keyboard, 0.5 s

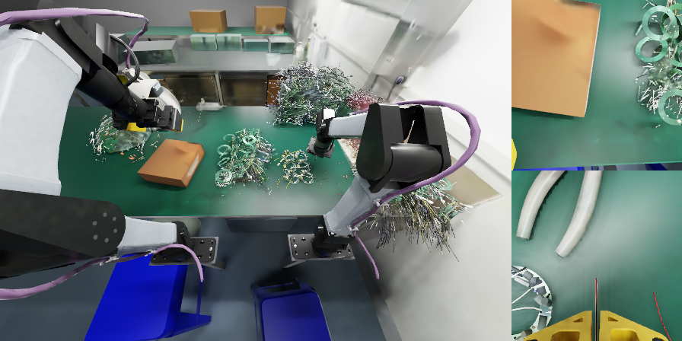R 301 491 477, 29 87 40, 86 -5 -51, 0. L -275 255 348, 2 90 44, 100 -1 -1, 93. Camera 552, 1 80 61, 100 -1 0

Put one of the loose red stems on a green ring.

R> a30 f7 w10 e2 x1
